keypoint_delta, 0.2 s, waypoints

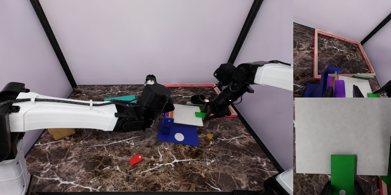R 263 428 378, -36 93 6, 14 -1 99, 27. L 74 343 400, 41 31 86, 82 -54 -20, 26. Camera 581, -1 65 76, 100 1 0

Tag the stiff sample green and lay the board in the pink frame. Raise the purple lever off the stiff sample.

R498498499507502527500503473 L518508495484515506482489509
